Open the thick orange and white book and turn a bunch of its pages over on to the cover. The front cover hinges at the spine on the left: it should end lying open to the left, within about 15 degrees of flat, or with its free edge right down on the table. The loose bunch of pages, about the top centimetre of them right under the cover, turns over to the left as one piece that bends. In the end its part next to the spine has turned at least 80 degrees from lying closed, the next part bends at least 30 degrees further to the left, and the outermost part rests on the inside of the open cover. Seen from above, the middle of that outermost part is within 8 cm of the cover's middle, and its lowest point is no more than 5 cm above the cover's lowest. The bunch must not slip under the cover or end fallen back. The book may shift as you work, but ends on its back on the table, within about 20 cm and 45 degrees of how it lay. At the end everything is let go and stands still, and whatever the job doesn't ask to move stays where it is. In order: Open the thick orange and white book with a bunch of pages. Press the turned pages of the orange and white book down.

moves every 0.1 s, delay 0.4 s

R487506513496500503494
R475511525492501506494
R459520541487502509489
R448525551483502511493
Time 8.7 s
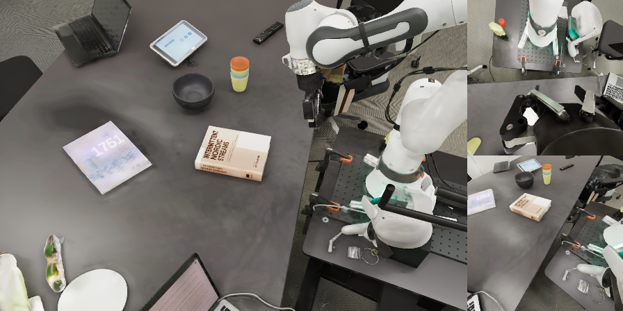C551 R564718462524594478470485406088e654616439

R441532558481502511487
R438537562480502511492
R437543564481502511487
R436546564481501511493
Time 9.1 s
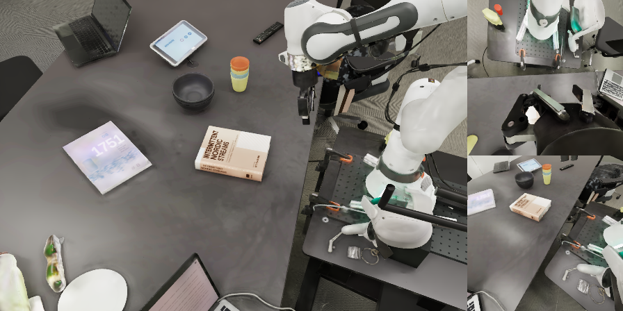C551 R557722468517594471471477407078e648614443

R437549563483501511484
R438551561483500511489
R442550556483500510492
R445548553483499510500
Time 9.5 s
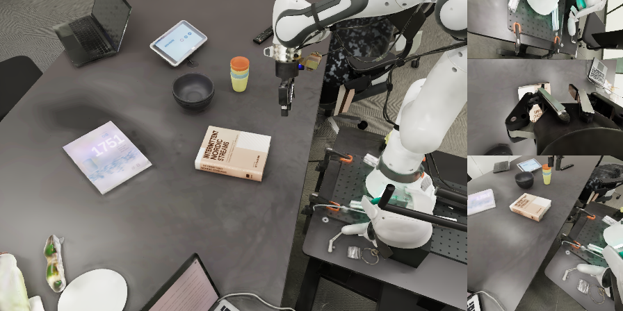C551 R542731483503588453473455415062e625614455

R450544549485499509500
R454540544486499509500
R459534537487499508500
R464528532489499508500
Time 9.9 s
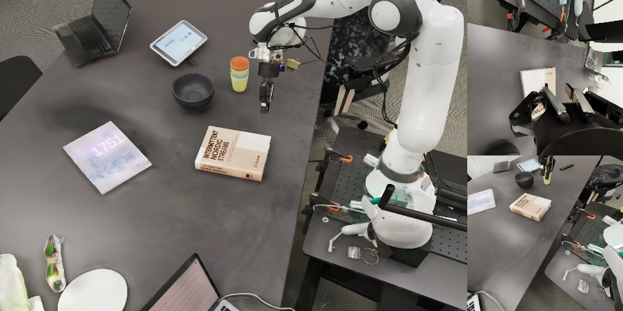C551 R526746499493580440477440423048e599623469

R469521526490500507500
R474515522492500506500
R481507515494500505500
R486500510496499504500
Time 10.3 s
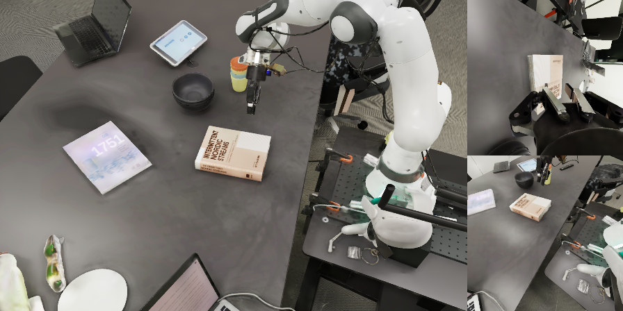C551 R515759510487571431481430431048e584638482

R490495505496499503500
R492493503497500503500
R494493503497500502500
R495493503497500502500
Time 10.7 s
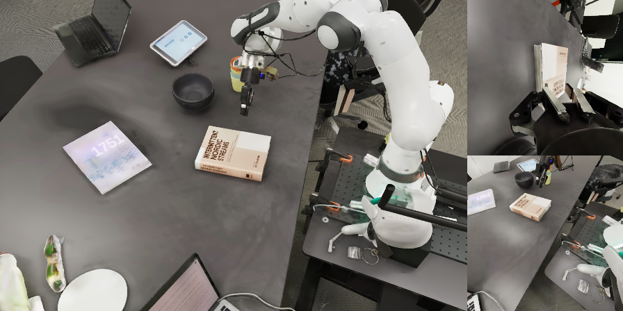C551 R510766515484567427483426435048e579648489

R496495503498500502500
R497498502
hold
hold
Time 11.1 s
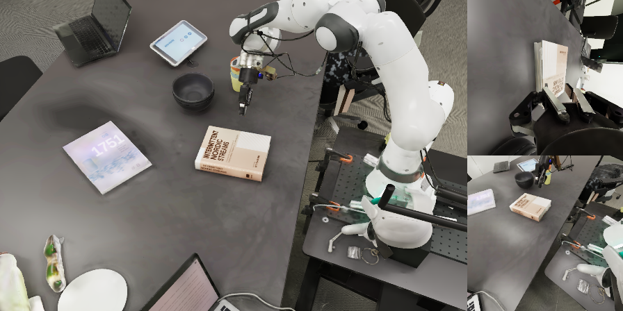C551 R508766516484566427485425436048e579650490

hold
hold
hold
hold
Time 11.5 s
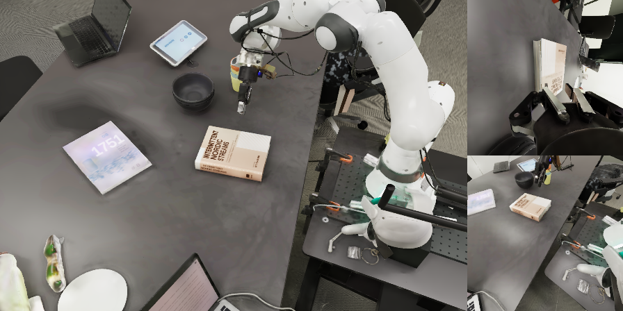C551 R507765517483565426486424437048e579651491

hold
R501510498497500500500
R500520496494500501500
R500531494492500502500
R499538494491500502500
R498539492493500502500
R496537491495500501500
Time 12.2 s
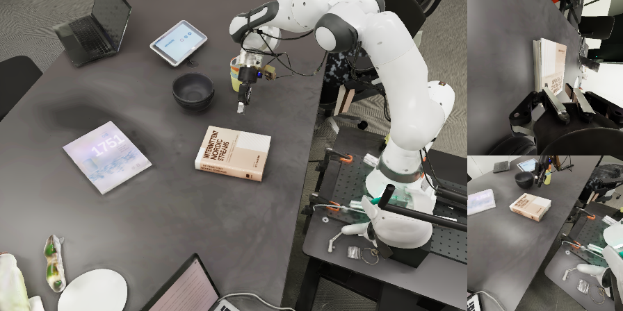C551 R507765516483564425486423438048e579652492

R494529490
R493523490
R493515490
R494510491
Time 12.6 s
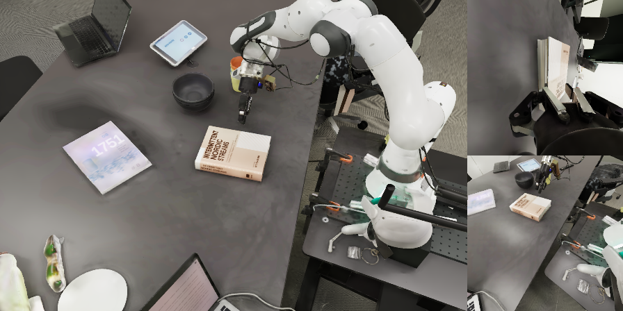C551 R508776513482557420487418444048e577659495

R494507491
R495505490
R497504490503501499500
R499503489503501499500
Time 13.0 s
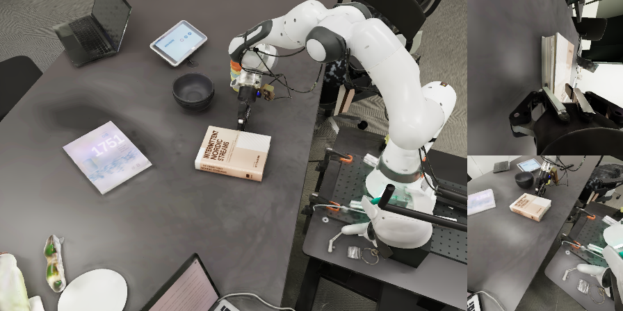C551 R507782509482554418488416447048e575664497

R500499490503501499500
R501494492503501499500
R502489492503501499500
R502486491503501499500
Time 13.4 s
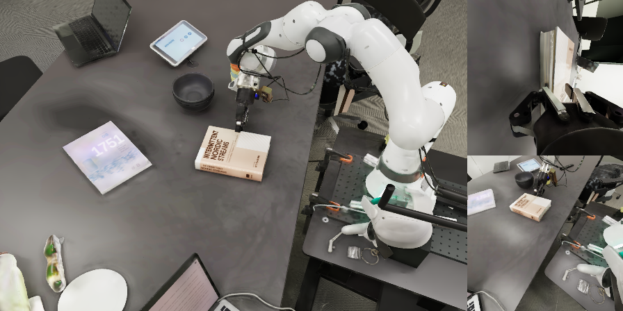C551 R505782506482554418489416447048e574664496

R502482488503501499500
R502480486502501498500
R501476480503501498500
R500472475503501497500
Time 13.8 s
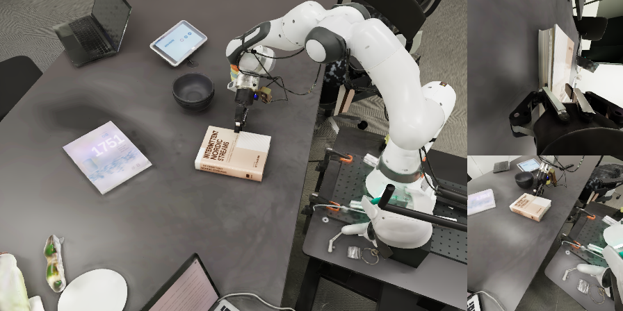C551 R504782506482554418489416447048e574663496

R499467470507502496495
R499464467511502495495
R500462466516502494486
R503462466519502493489
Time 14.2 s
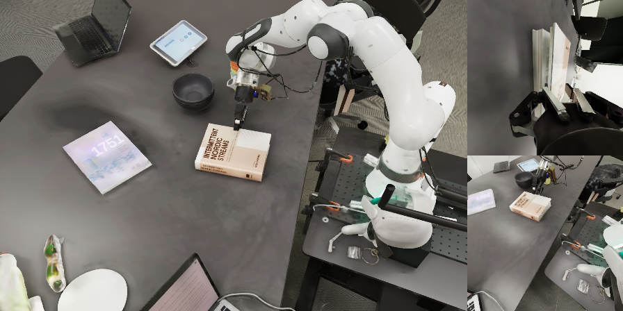C551 R504777505482555418490416446048e575659494

R507466469518501493482
R510471472516501494489
R513480480512501495477
R515489487508501496483
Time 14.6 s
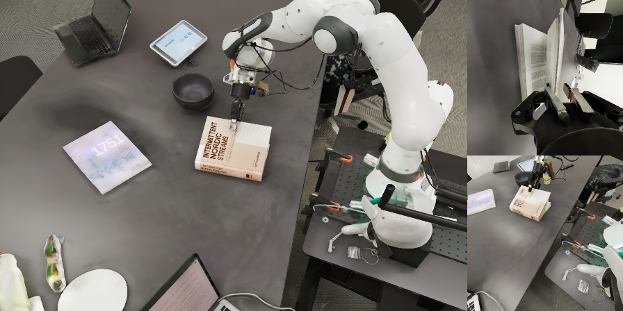C551 R500769499482562424488422439036e577649487

R516496492505501496485
R517498495504501497487
R517499495503500497487
R516499495503500497487
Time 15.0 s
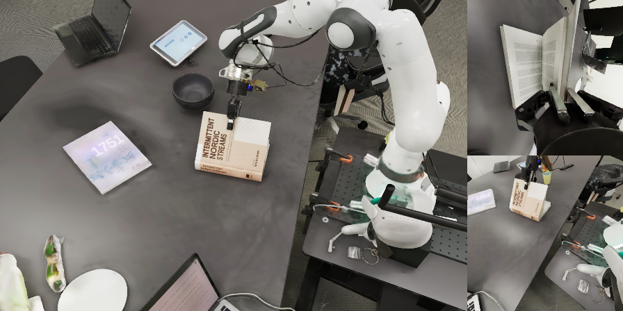C551 R498761492484572432486431429021e580639477

R516499495503500497490
R515499496503500497490
R513500496502500497490
R511500497
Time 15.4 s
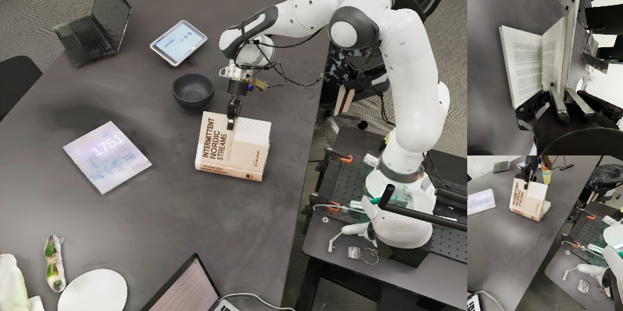C551 R498760492483573434485432428020e581637476

R508501498
R505501498
R502501499
hold
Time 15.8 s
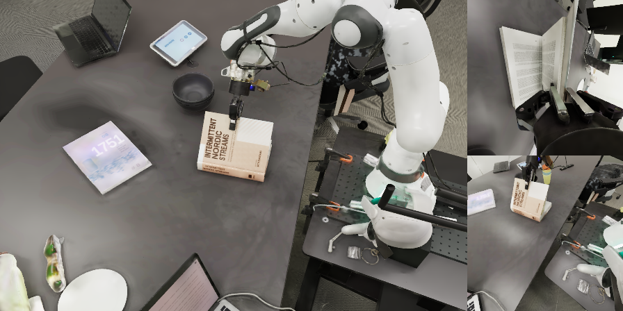C551 R501760491485575435484434427020e582635474

hold
hold
R498495494506500498490
R496489488513500497490
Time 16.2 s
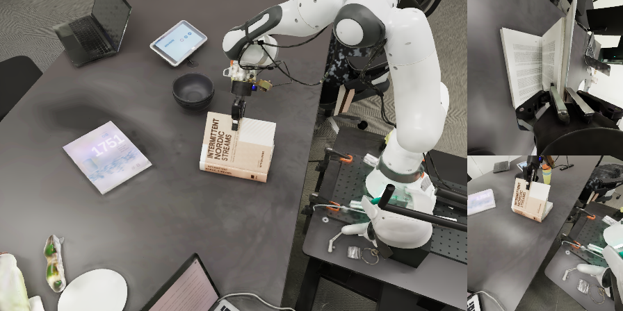C551 R502760491485575436484434427020e583634474

R495483481520500495490
R493479474524500495490
R492479470526501495490
R492481469526501496490
R491484468525501496490
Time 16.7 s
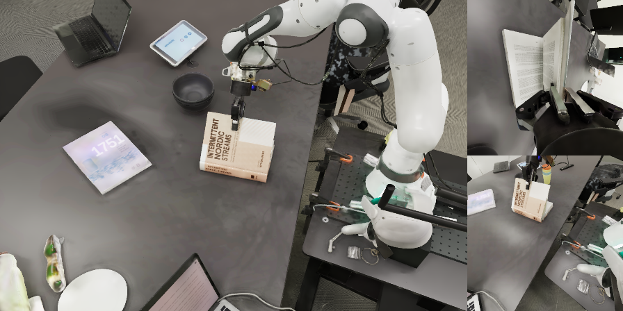C551 R502759490488580441482440422019e585632471

R491487468525501496490
R492490469524501496490
R492493469524501496490
R492497470524500496490
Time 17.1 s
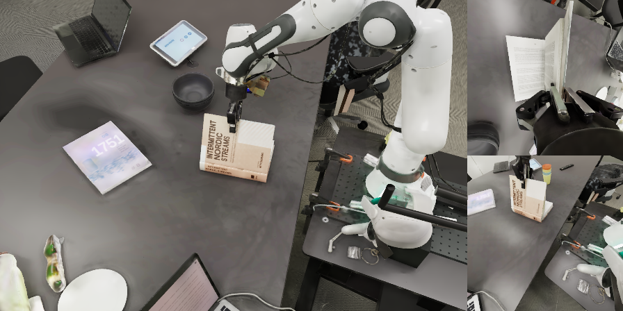C551 R500753483494594466479465409018e591624460

R492500470524500495490
R492502470524500495490
R492504471524500494490
R492505472525501493490
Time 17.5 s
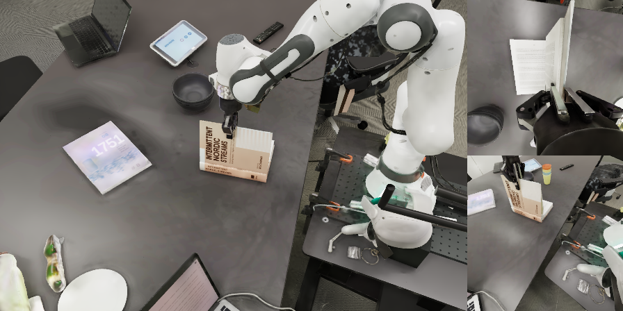C551 R498749473499600493478493403017e595621452

R490506475525502492490
R488508478526503492490
R485509481526503492490
R483513480526503493490
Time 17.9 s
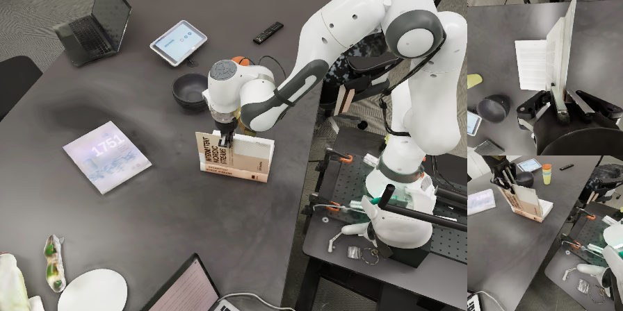C551 R497749463502598519480519404016e595621445

R482516478527503493490
R482521476521503494514
R481526475515503495505
R480532472509503497517
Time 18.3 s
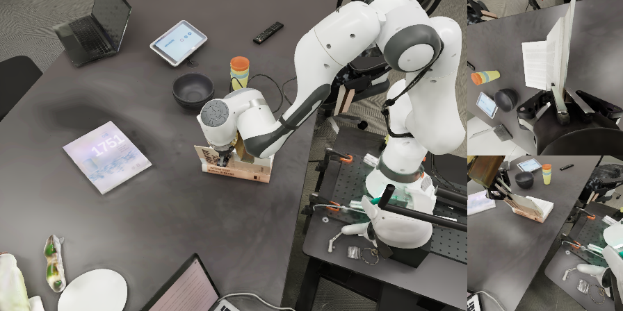C551 R497751454507590543482544412016e590624437

R479535471506502497509
R480540471504502497522
R481544470503502497512
R483547474502502497523
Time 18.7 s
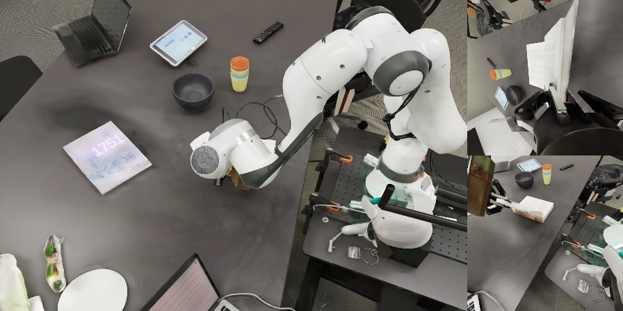C551 R495756446511579560483561423024e582631428

R486549478501502497514
R489547484501503498520
R490545488500503498513
R491539492499503498512
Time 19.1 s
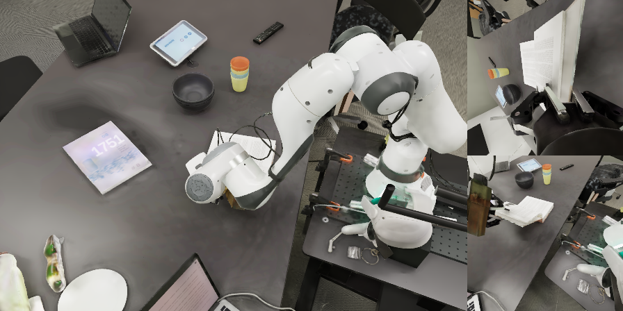C551 R492767438511576564484565426045e574641421

R491534494498502498506
R491525495497502499500
R491518494497502499500
R491513495497502499500
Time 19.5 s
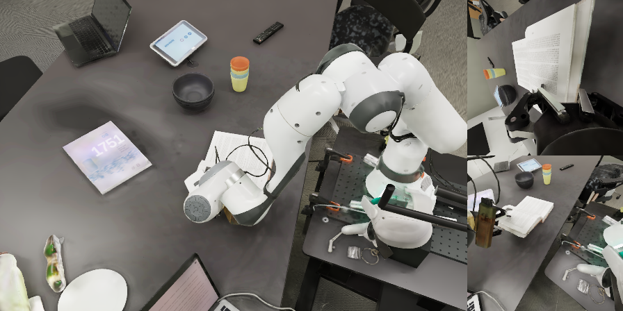C551 R491777436512574566484567428067e570648417

R491510495497502499500
R491510495497502499500
R492510495497502499500
R493510496497502499500
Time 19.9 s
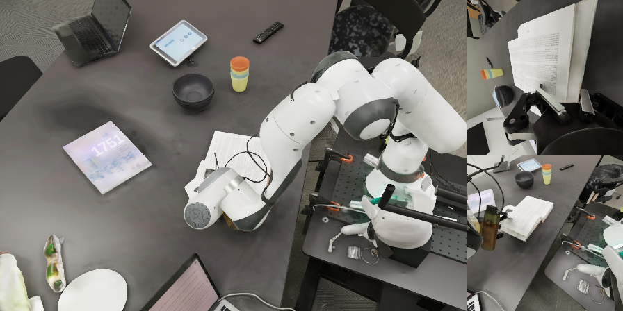C551 R491781435512574567484568428072e568651416

R494508497498501498500
R496505498
R497502498
hold
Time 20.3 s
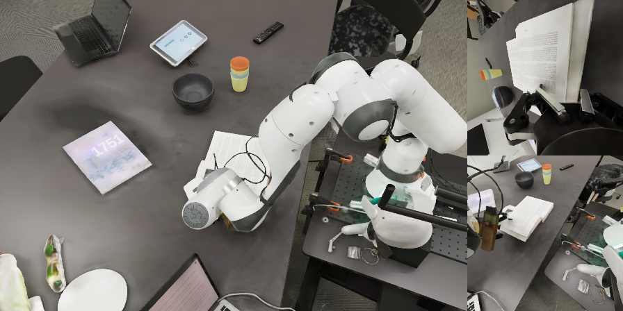C551 R490782435513574566483567428072e567652416

R500498499
R502497500
R504497500
R504497500
